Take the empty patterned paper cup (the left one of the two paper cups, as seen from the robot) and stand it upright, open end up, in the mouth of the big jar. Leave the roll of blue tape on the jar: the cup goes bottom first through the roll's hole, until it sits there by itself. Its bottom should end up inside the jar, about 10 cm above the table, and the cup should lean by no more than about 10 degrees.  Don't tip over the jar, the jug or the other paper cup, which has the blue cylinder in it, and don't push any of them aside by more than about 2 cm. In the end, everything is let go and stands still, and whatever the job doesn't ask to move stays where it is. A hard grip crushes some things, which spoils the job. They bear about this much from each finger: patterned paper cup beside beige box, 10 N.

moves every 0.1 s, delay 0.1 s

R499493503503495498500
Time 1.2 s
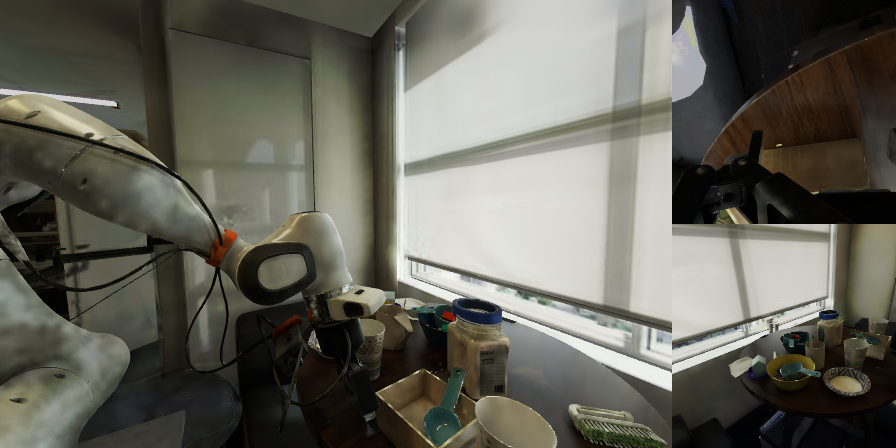C504 R512590348525596488476518595088e388486325

R499485506505490497500
R498475512508485495500
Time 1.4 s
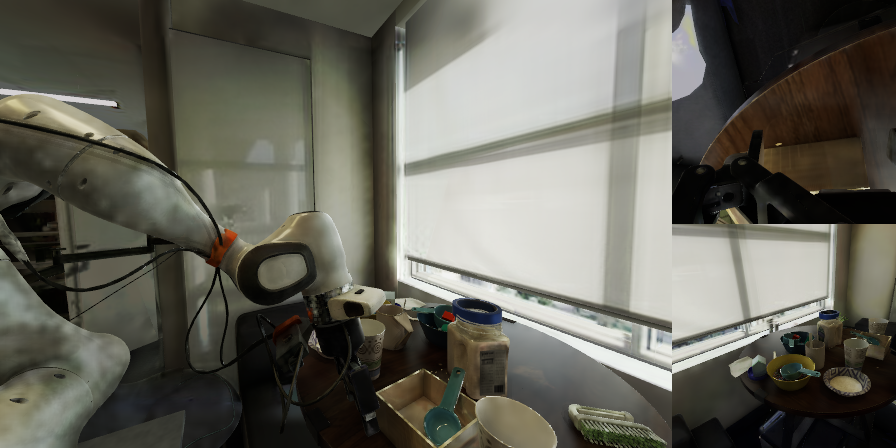C504 R512590349525596489475518595088e388486324

R495467517511483494500
R493462524512481492500
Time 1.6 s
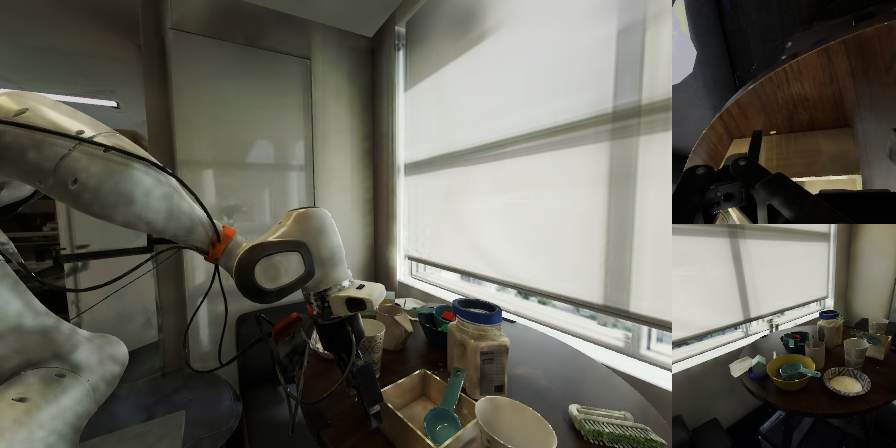C504 R513587350528596493468515594088e386487322

R491460531513479492500
R491464538513478491500
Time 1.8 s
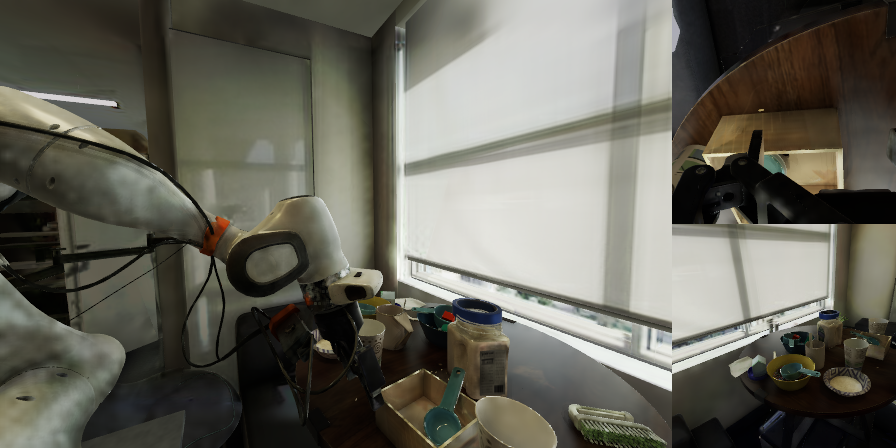C504 R513581354531595501461512591088e383488319

R491469542513477492500
R493476545513477492500
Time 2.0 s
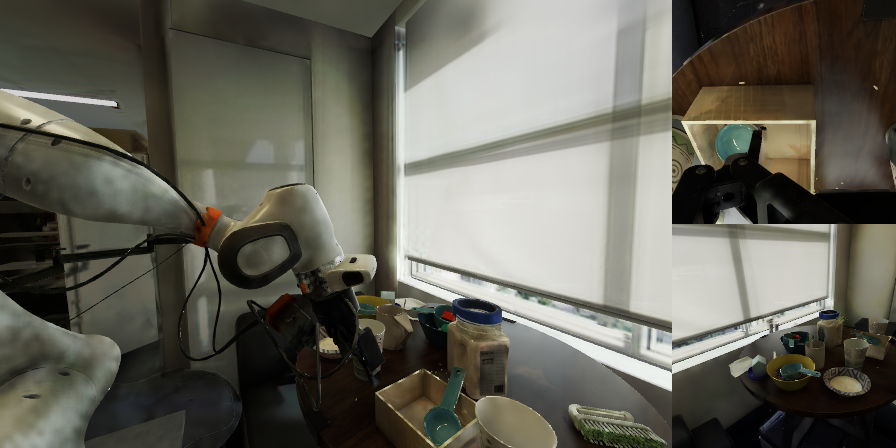C504 R513576359534593510451508587088e381489315

R494481546513478492500
R496488534510484494500
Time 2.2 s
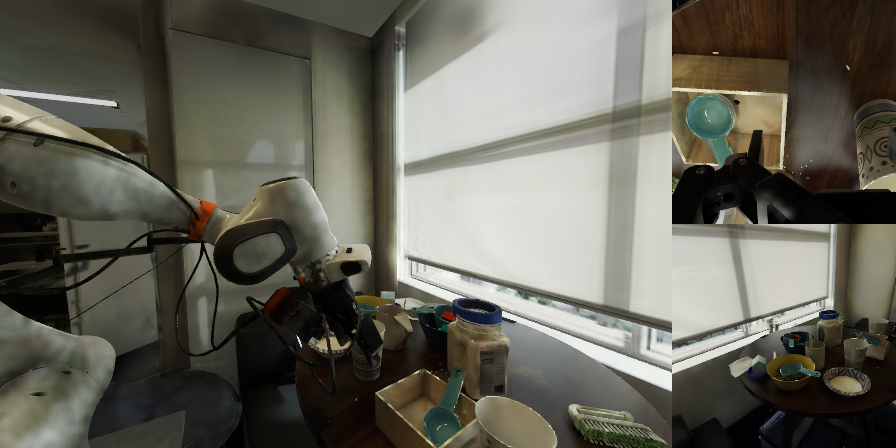C504 R512572366536591520442505581088e380490311

R496492531509486495500
R497494528508487495500
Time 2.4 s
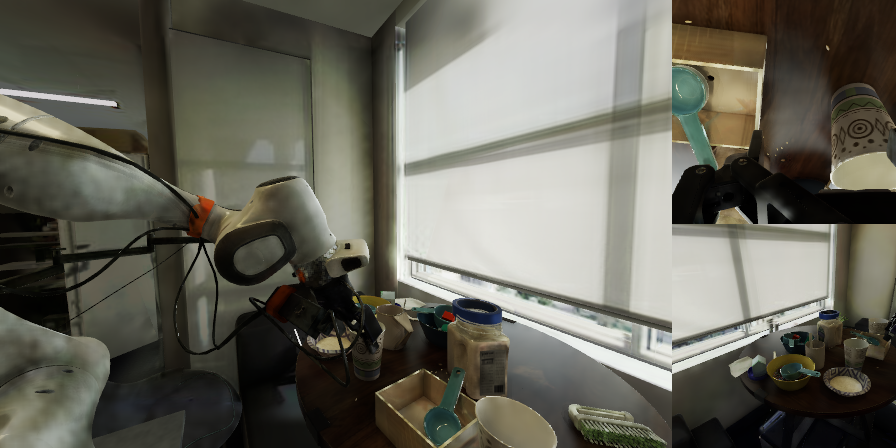C504 R512570372536589527436503577088e381491308

R498495528508488495500
R498496523506490496500
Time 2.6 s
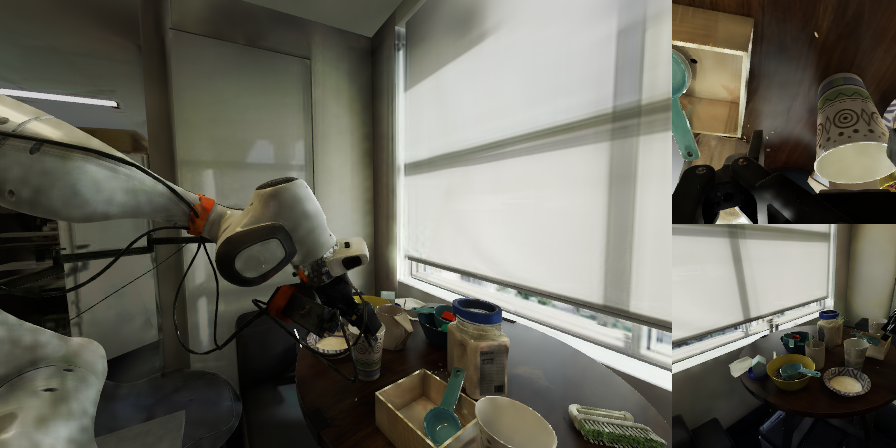C504 R512569376537587532431502573088e383491307

R499498519505492497500
R500498517505493497500
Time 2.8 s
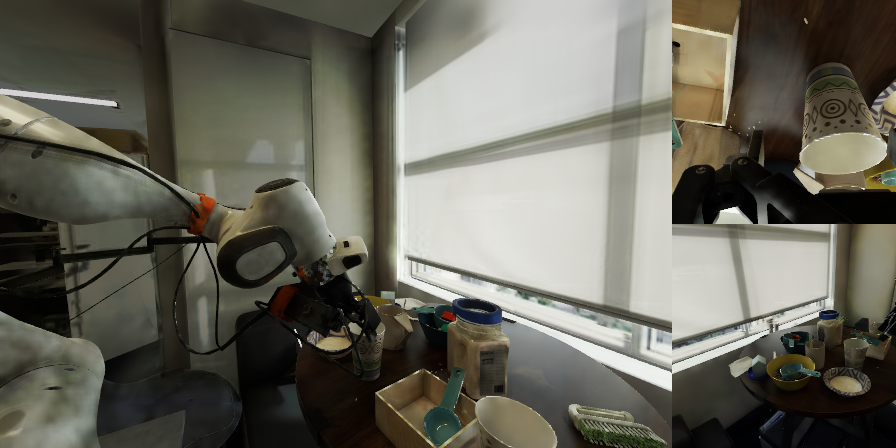C504 R512569379536586536428502570088e384491305

R501499515505493498500
R501500513504494498500
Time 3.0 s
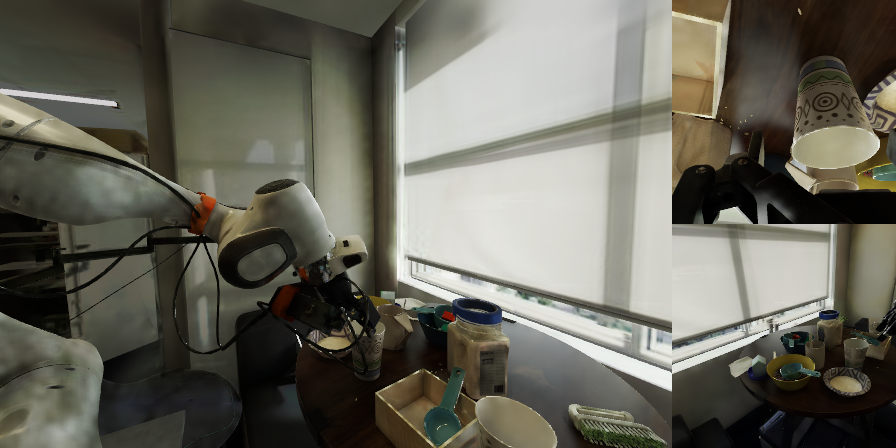C504 R512568381536585538426501567088e385491304

R501501512504494498500
R502500512504495498500
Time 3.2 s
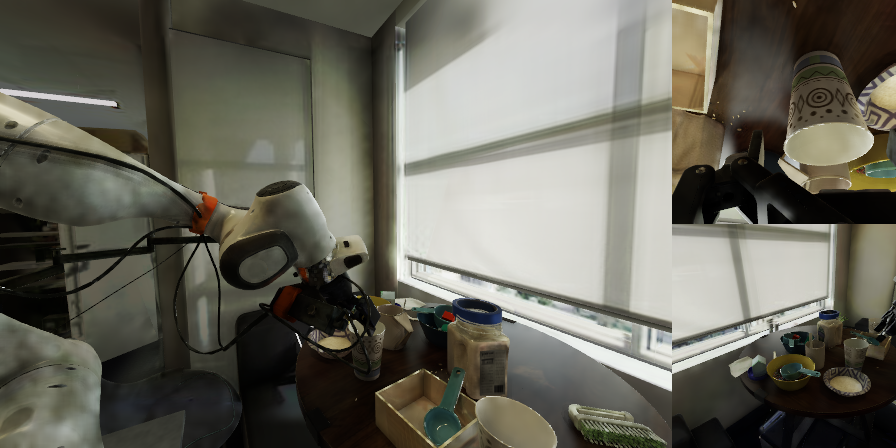C504 R512568383536584540424501565088e386491303

R502500512504495498500
R502500510503496498500
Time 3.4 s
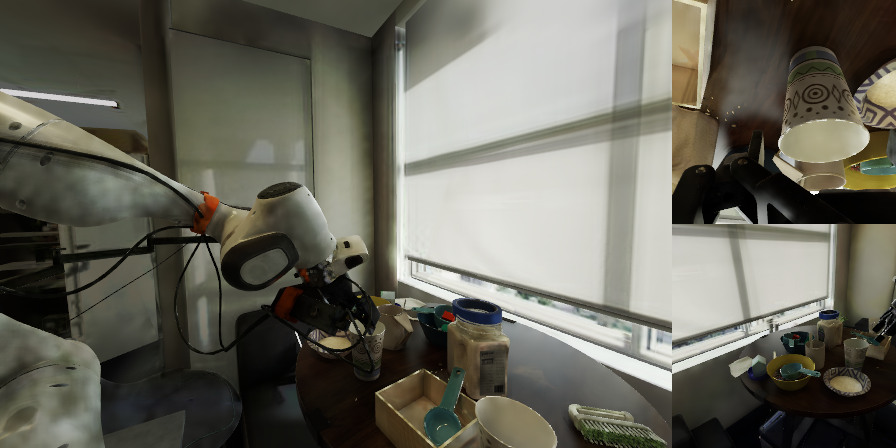C504 R512568385535583542423500564088e387491303

R502500507502497498500
R502500504
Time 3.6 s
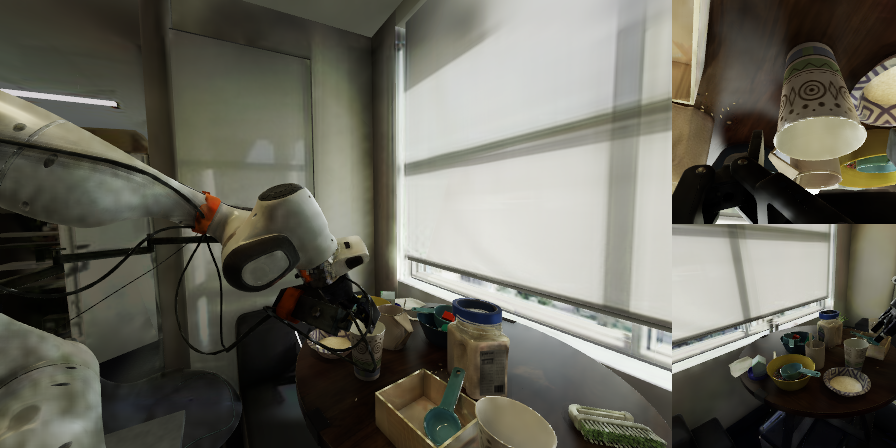C504 R512568386535583544422500563088e388491303

R501499503
R501499502
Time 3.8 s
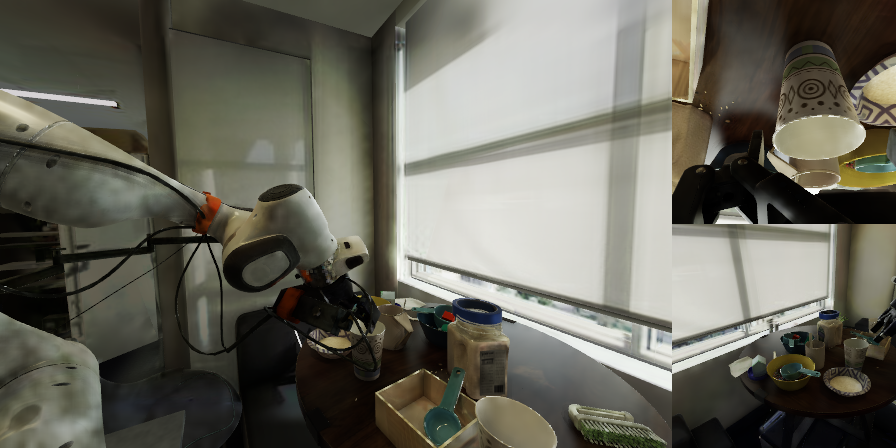C504 R512568386535583544422500562088e388491303

R501499502
hold
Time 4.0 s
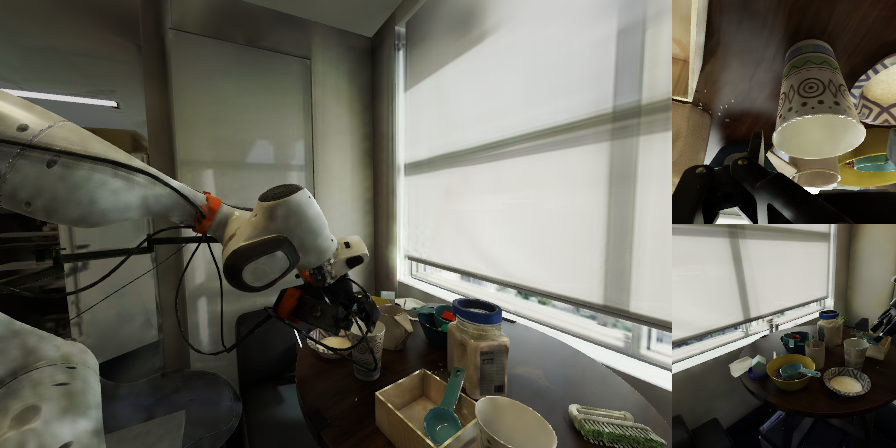C504 R512568386535582544422500562088e388491303

hold
hold
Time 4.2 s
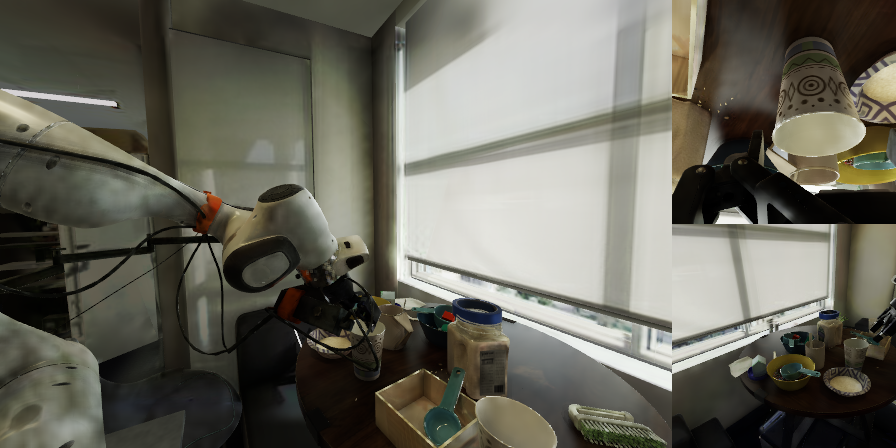C504 R512568387535582545421500562088e389491302

hold
hold
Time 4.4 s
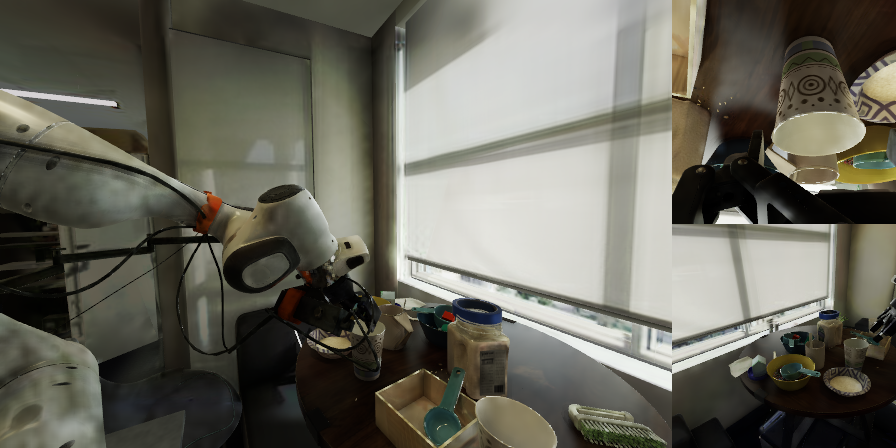C504 R512568387536582545421500561088e389491302

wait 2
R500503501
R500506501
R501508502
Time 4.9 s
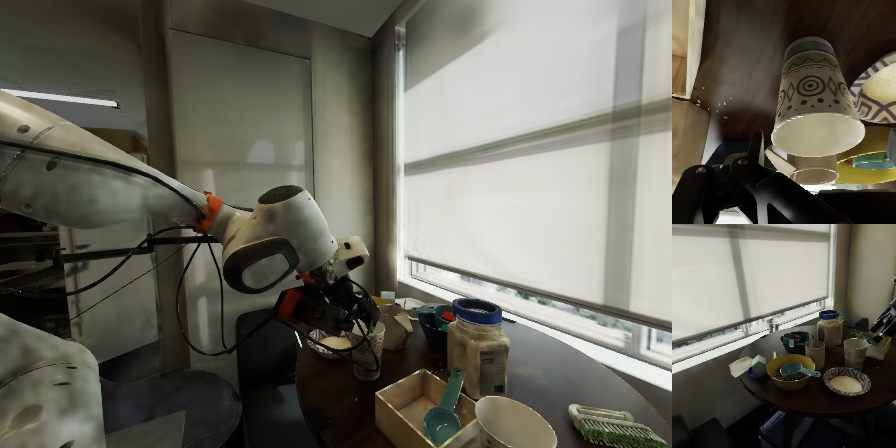C504 R512568387536582545421500561088e389491302

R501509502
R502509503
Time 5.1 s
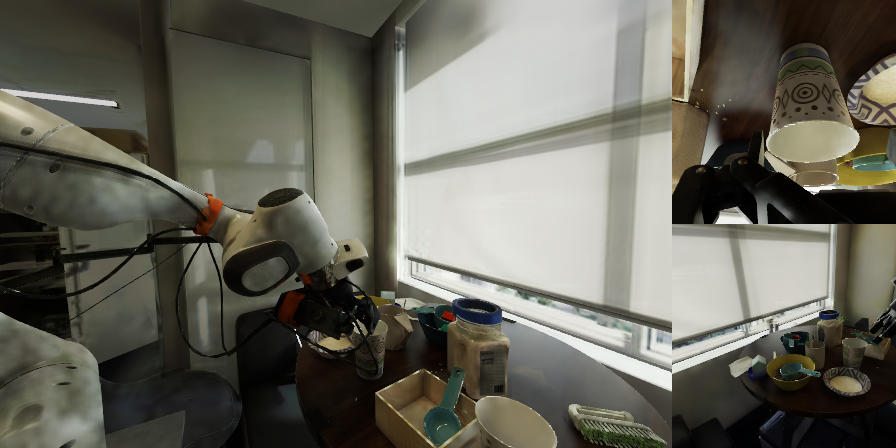C504 R512570387536582545421500561088e389490302

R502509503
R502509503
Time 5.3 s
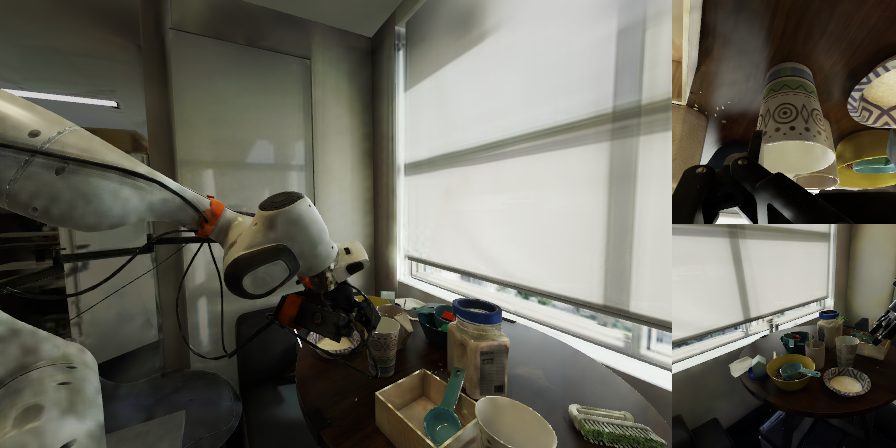C504 R512571387536582545421500561088e390490303

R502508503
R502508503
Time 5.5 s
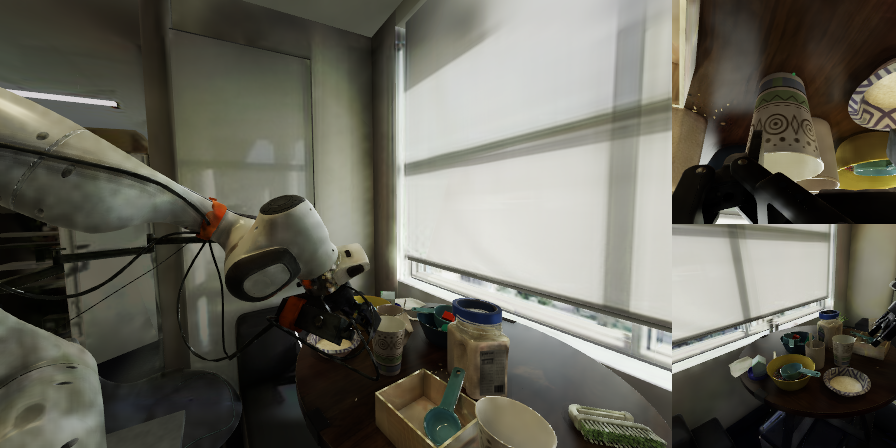C504 R512572388536582545421500561088e391490303

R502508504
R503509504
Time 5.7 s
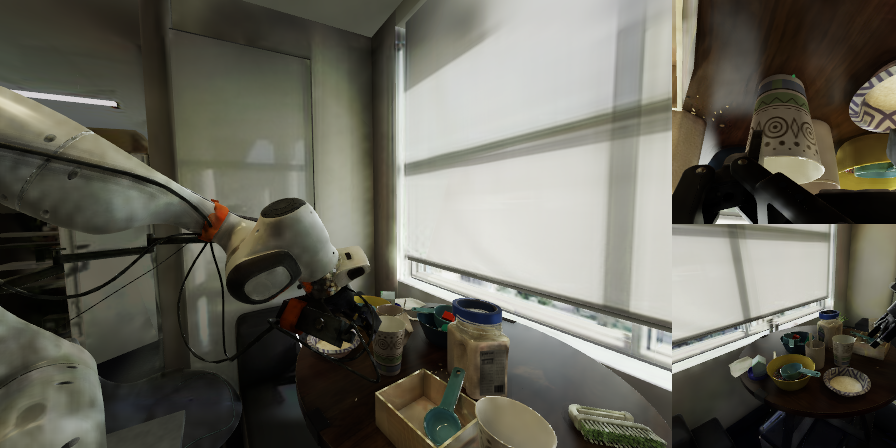C504 R513573388536582545421500562088e392489304

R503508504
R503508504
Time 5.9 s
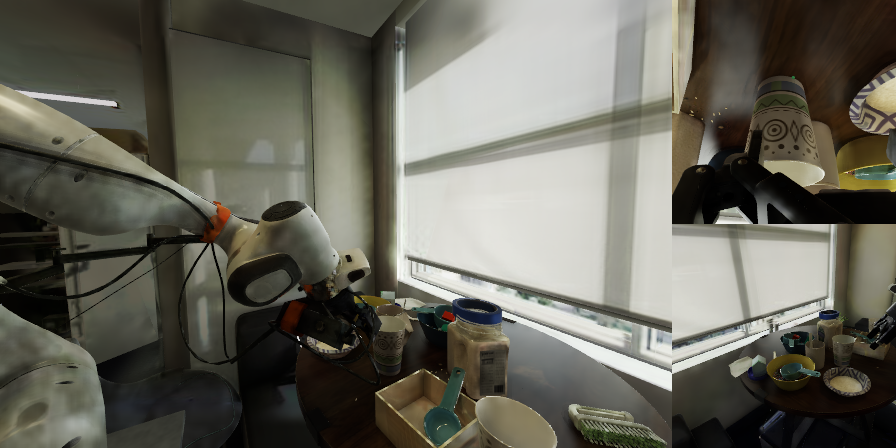C504 R513575389536582545421500562088e393489304

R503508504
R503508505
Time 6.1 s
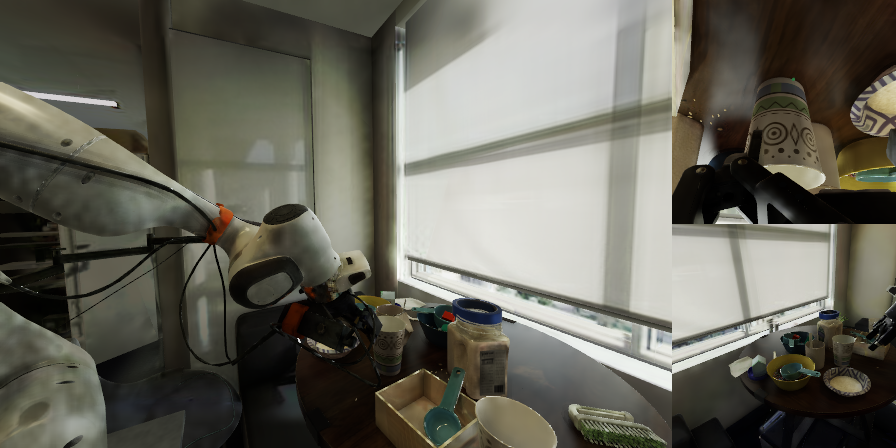C504 R513576389536582545421500562088e394489305

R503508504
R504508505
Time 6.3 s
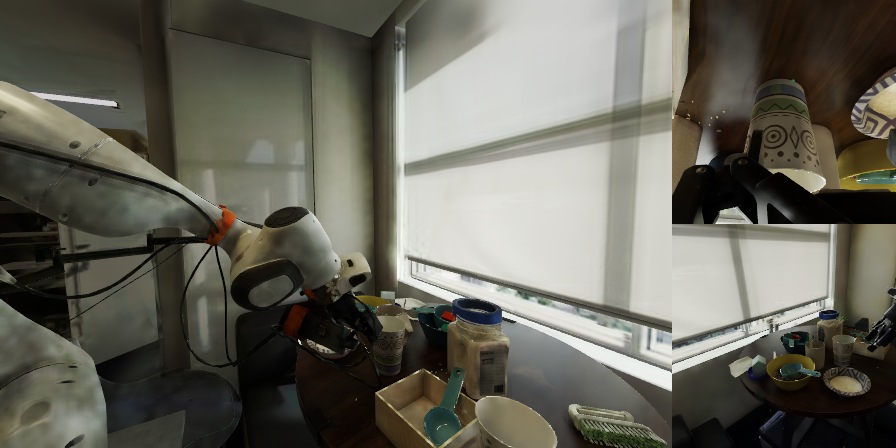C504 R513577390536582545421500562088e395488306

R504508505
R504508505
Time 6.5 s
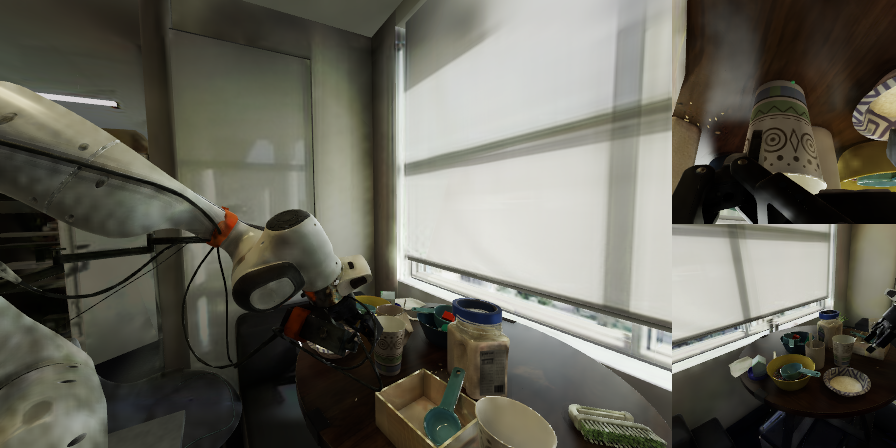C504 R514578391536582545421500562088e397488306

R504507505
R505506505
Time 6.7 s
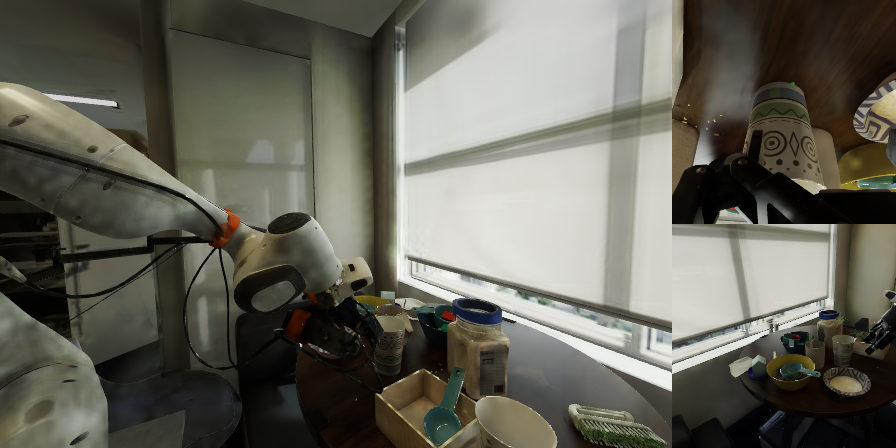C504 R514580391536582545421500562088e398488307

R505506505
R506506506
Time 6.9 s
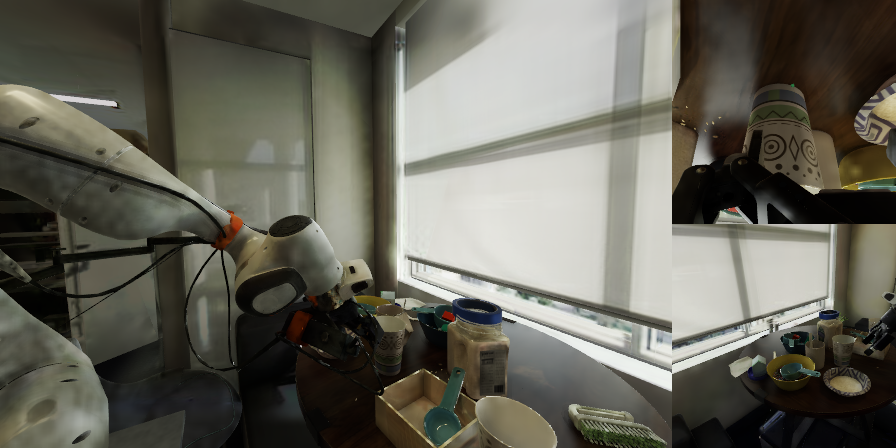C504 R514581392536582545421500562088e399488308

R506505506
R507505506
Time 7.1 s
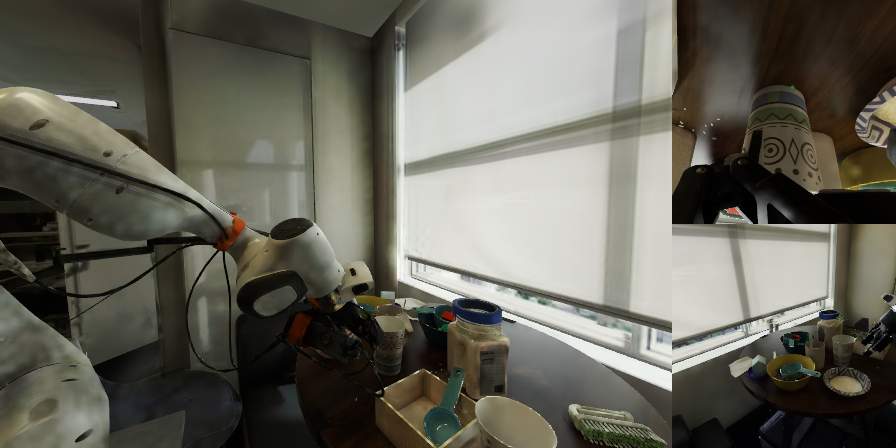C504 R515582393536582545421500562088e400487308

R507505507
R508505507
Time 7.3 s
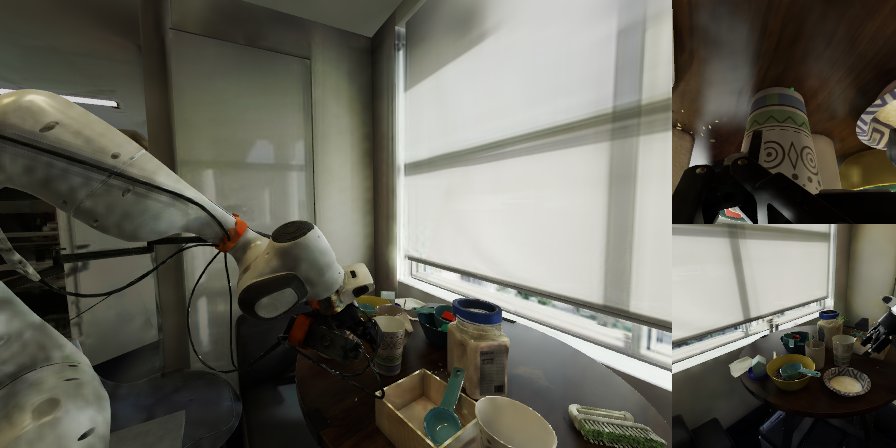C504 R515583393536582545421500562088e401487309

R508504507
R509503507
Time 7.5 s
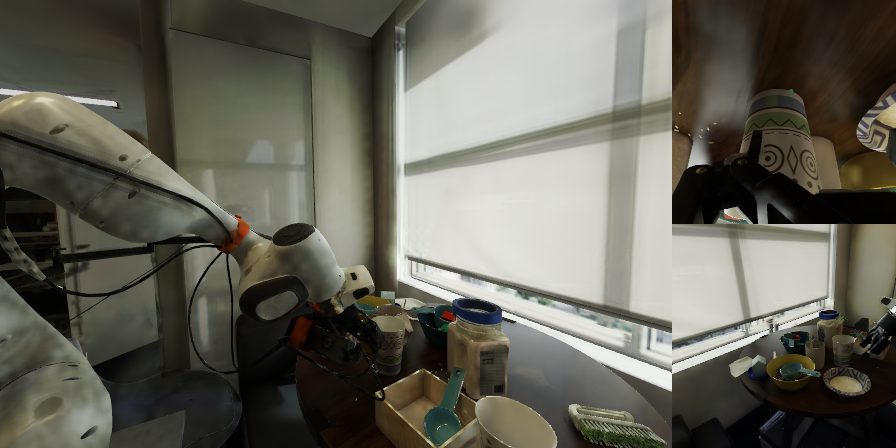C504 R515584394536582545421500562088e403487310

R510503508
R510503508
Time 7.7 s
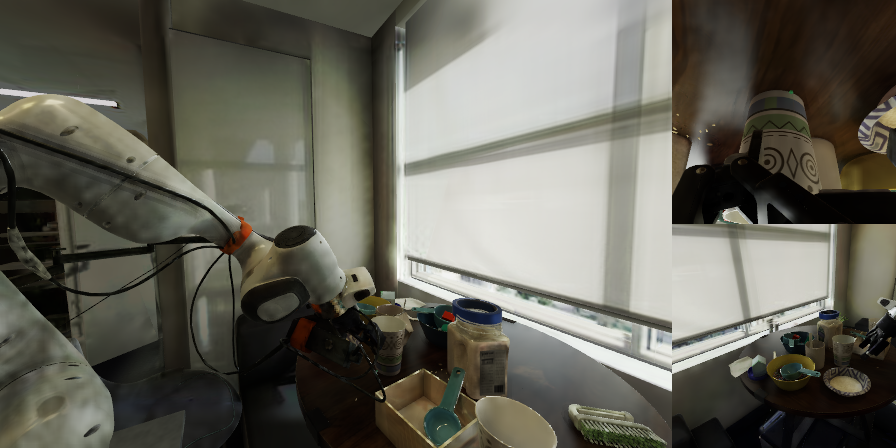C504 R516585395536582545421500562088e404487311

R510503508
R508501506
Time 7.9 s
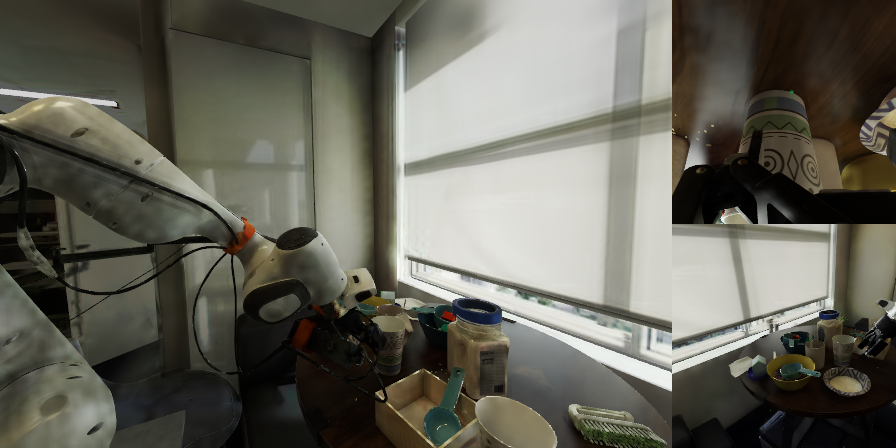C504 R516586395536582545421500562088e405486312

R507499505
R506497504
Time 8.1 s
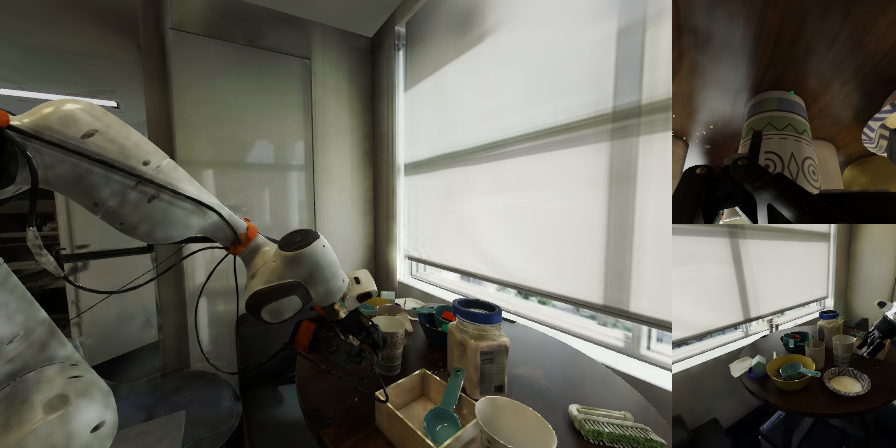C504 R517587396535582545421500562088e406486313

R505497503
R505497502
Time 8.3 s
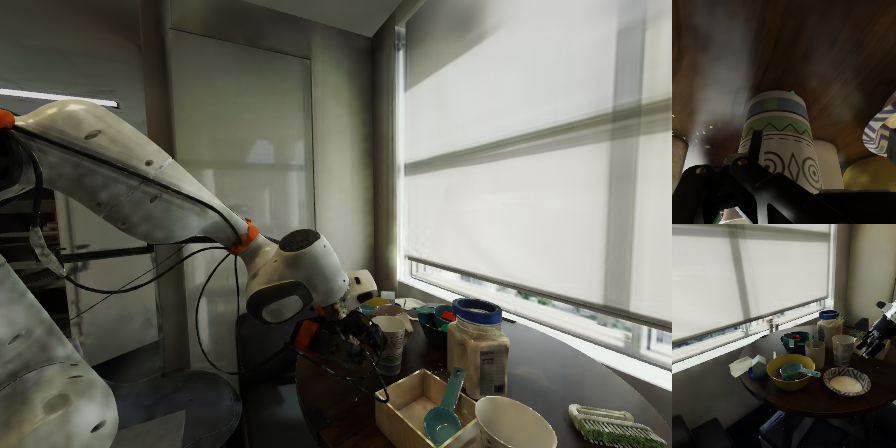C504 R517587396536582545421500562088e406486313

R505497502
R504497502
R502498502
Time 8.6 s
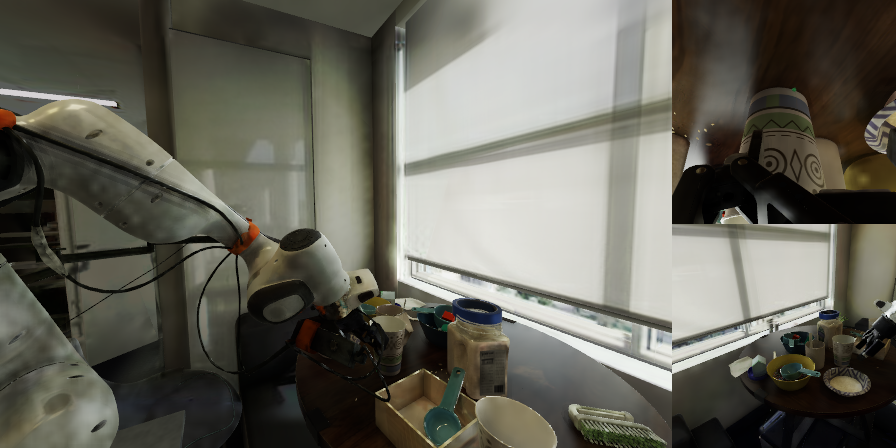C504 R518586396536582545421501562088e407486313

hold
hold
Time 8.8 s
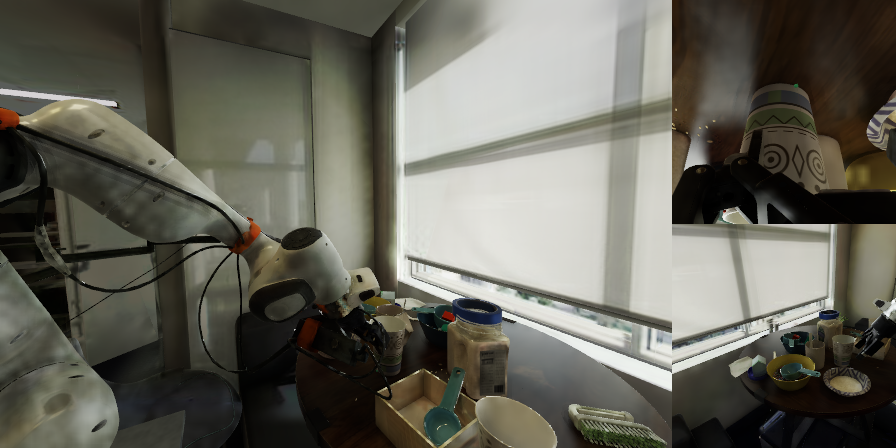C504 R519586397536582545421501562088e407486314

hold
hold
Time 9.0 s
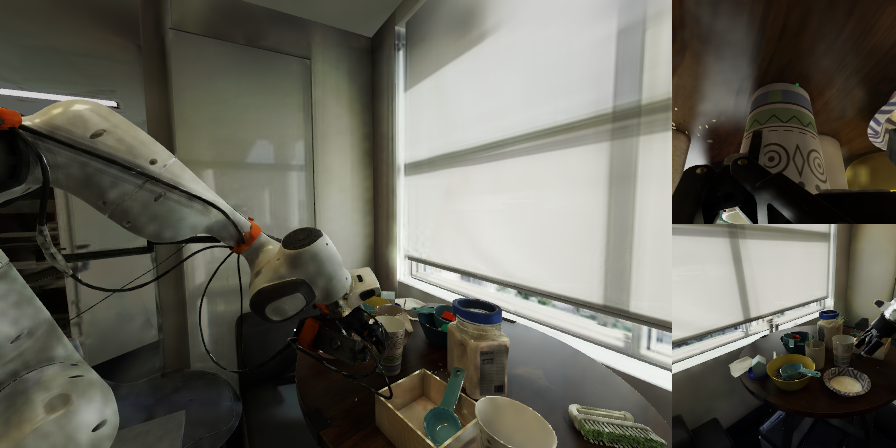C504 R519586397536582545421501562088e407486314

hold
R501500499
R504500497
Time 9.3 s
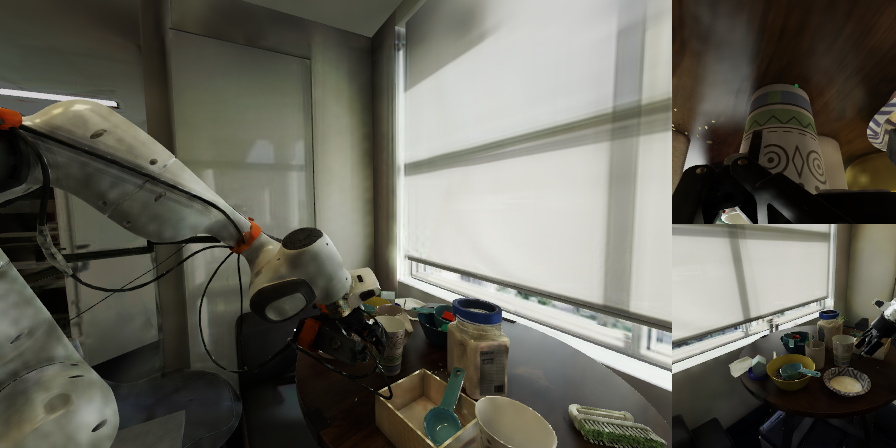C504 R519586397536582545421501561088e407486314

R507500495
R508500495
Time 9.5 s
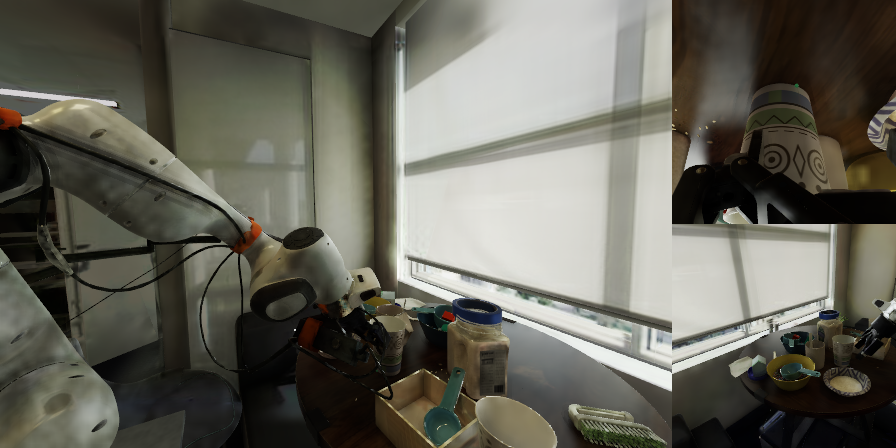C504 R519586396536582545421500562088e407486314

R509500496
R509500498
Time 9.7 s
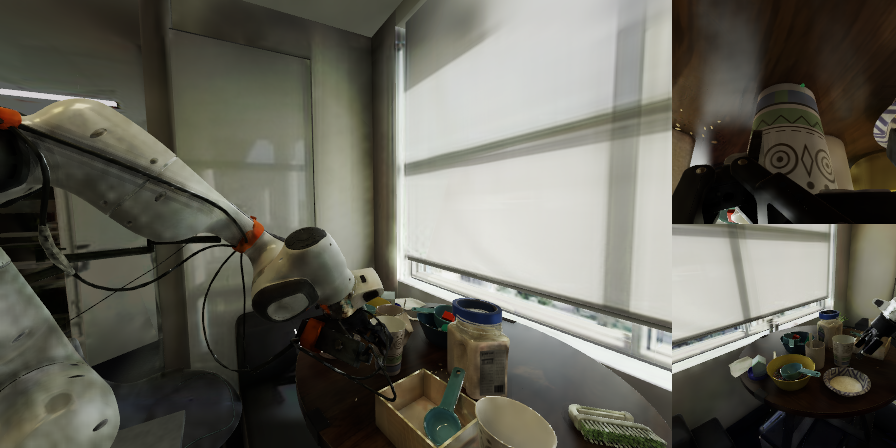C504 R520586396536582545421500562088e408486314

R510501499
R509501499
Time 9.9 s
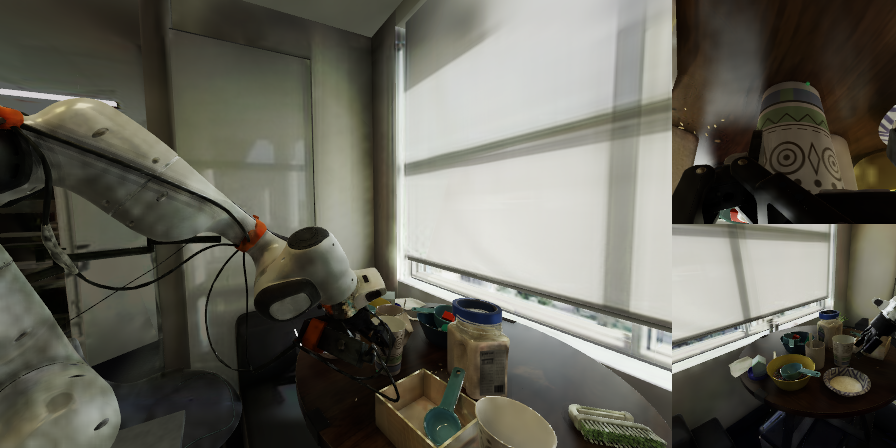C504 R521586395536582545421500562088e408486314

R509502500
R510501501
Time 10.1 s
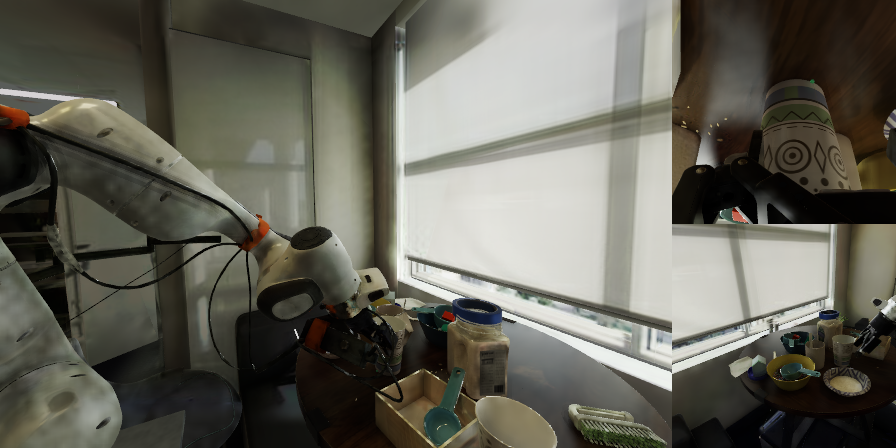C504 R523586395536582545421500562088e409486315

R510501502
R509501502
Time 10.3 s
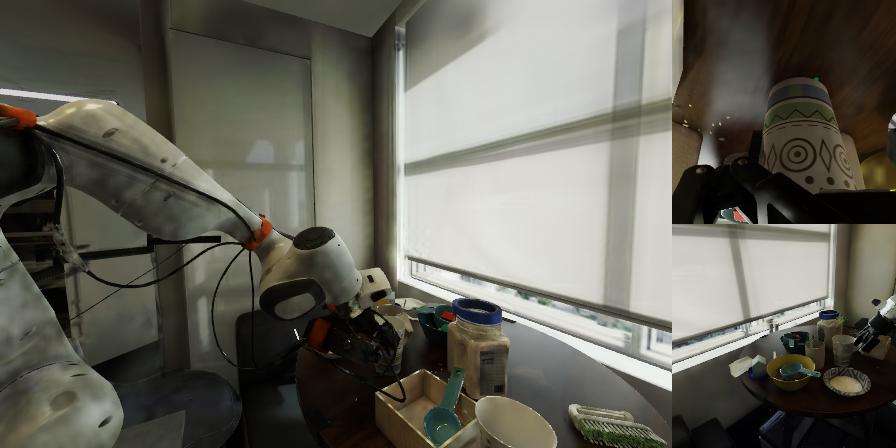C504 R524586395536582545421500562088e410486315

R509501502
R509501503
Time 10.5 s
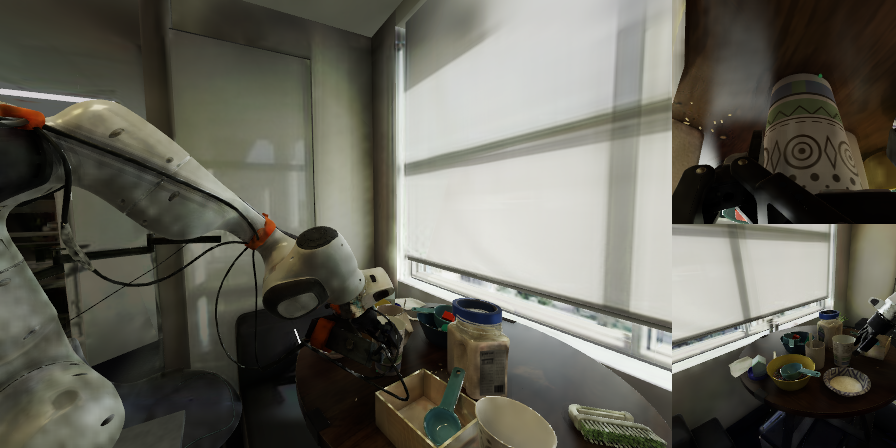C504 R525586396536582545421500562088e411486316

R510501504
R509501503
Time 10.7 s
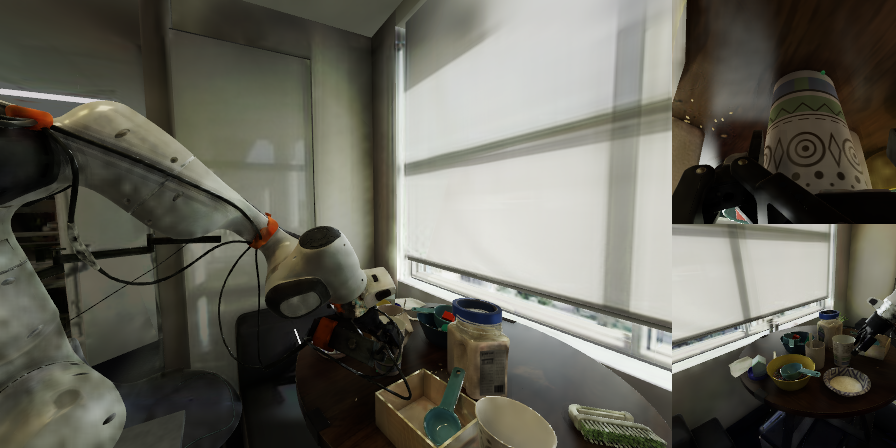C504 R526586396536582545421500562088e412486317

R509502504
R509502504
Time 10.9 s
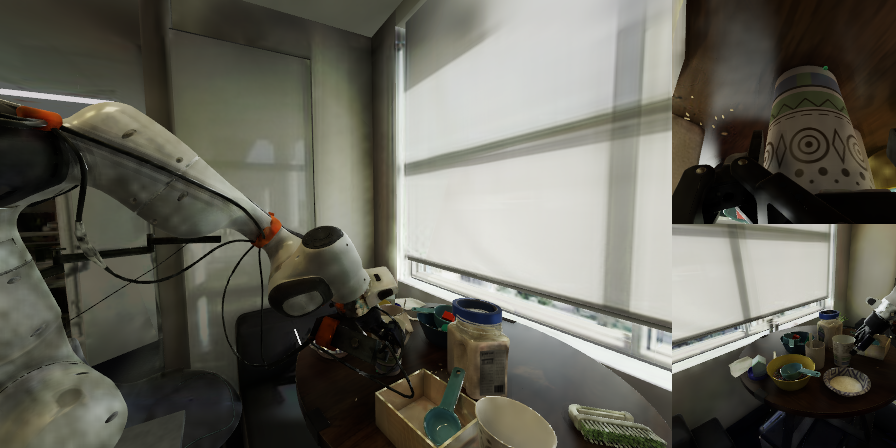C504 R527586397536582545421500562088e413486318

R509502505
R508501505
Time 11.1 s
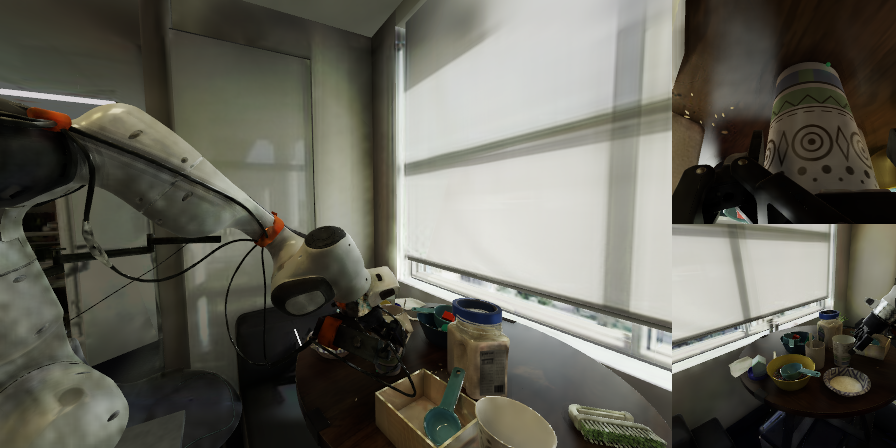C504 R528586398536582545421500562088e414486320

R508501505
R508501505
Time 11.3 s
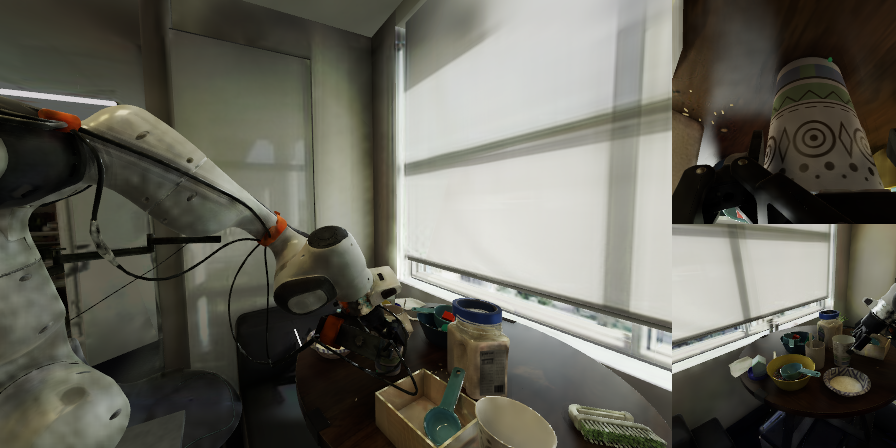C504 R529586399536582545421500562088e415486321

R509501505
R508502505
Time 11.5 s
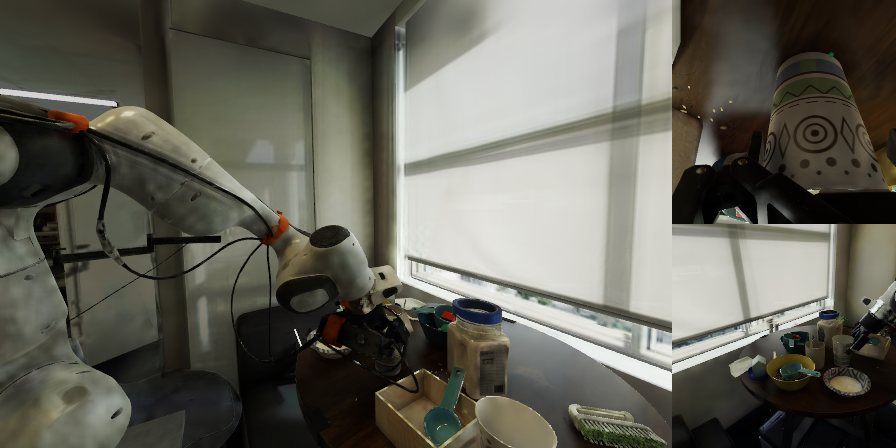C504 R530586400536582546421500562088e415486322

R506502503
R504502501
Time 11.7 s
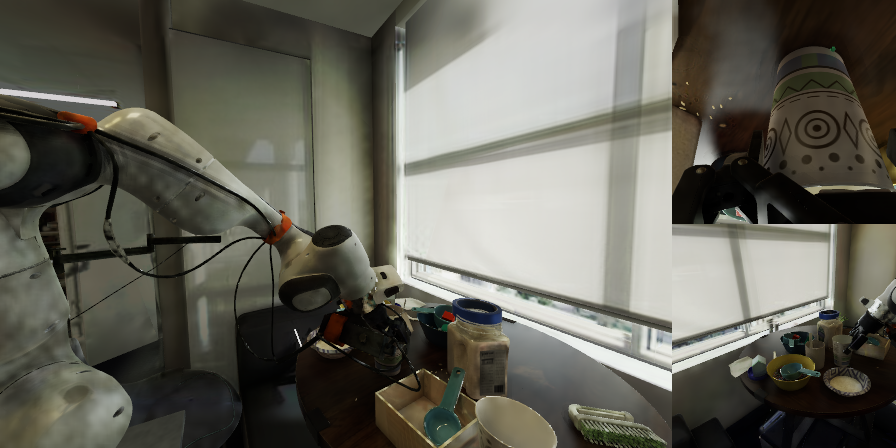C504 R531586401535582546421500562088e416486323

R503501499
R502501498
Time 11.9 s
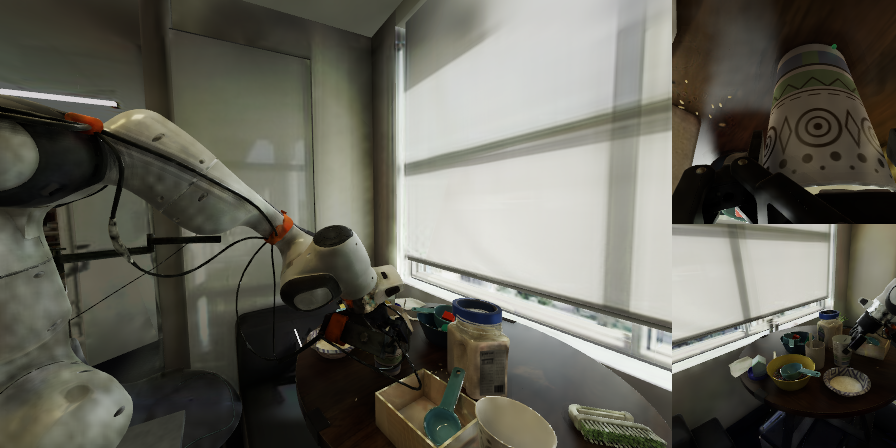C504 R531586401536582545421500562088e416486324

R501501498
hold
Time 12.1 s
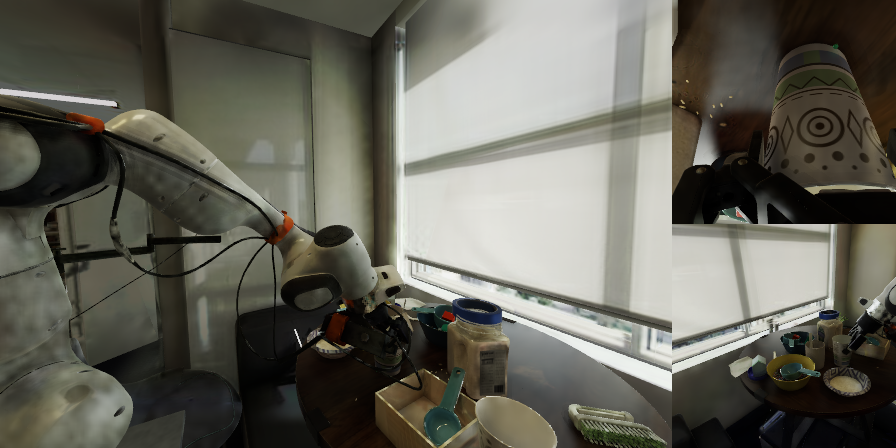C504 R532586401536582545421500562088e416486324

hold
hold
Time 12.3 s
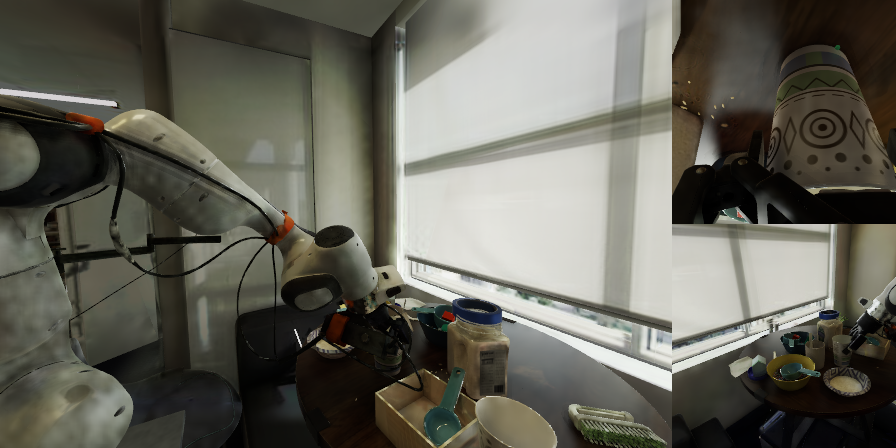C504 R532586401536582545421500562088e417486324

hold
R500500500500500500494
R500499500500500500494
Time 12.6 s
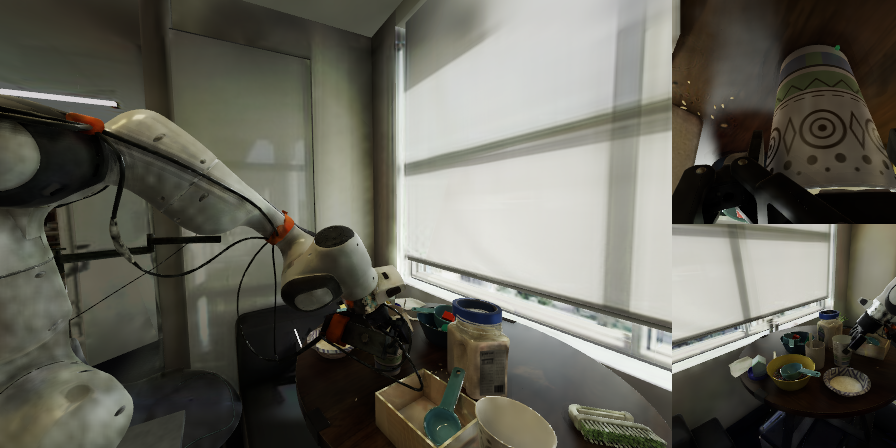C504 R532586401535582545421500561087e417486324

R500499500500500500495
R500498500
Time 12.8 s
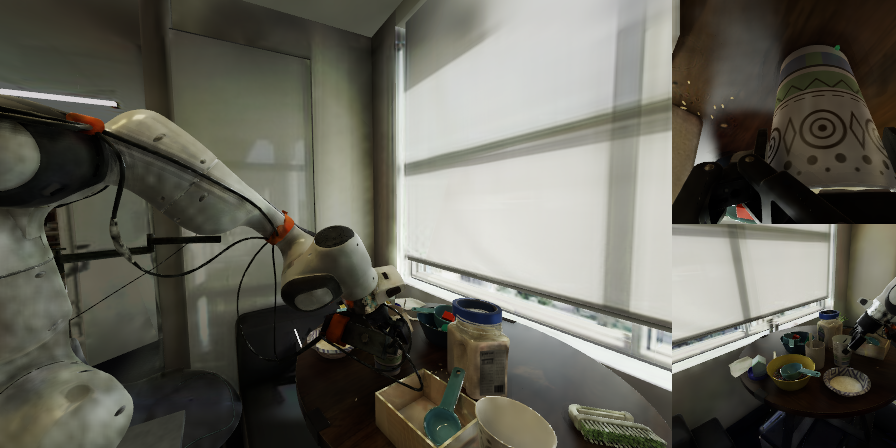C504 R532586401535582545421500561082e417486324

R500493500
R500487500
R500476499
